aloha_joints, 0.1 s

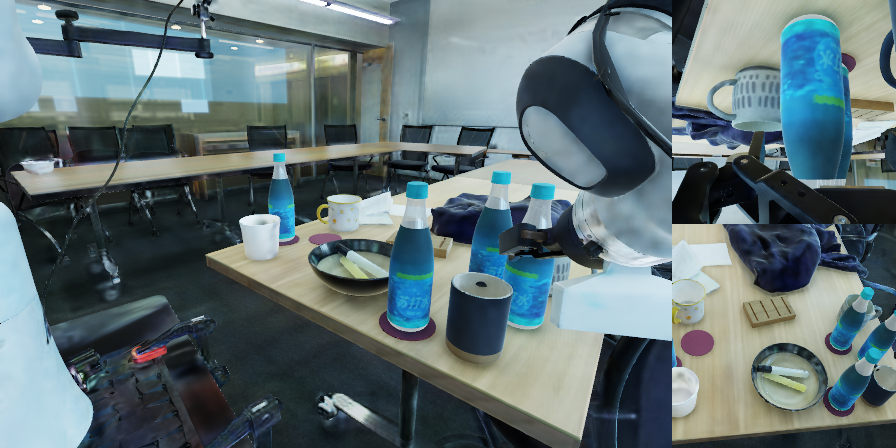R joints -32 27 -3 -118 81 124 -139, 596 -218 138, 64 53 -56, -64 77 0, 90. Camera 91 -380 325, 60 74 -30, 78 -62 0
[-0.560, 0.472, -0.060, -2.063, 1.414, 2.172, -2.425, 1.00]

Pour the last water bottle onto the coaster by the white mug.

[-0.553, 0.488, -0.052, -2.052, 1.426, 2.181, -2.427, 1.00]
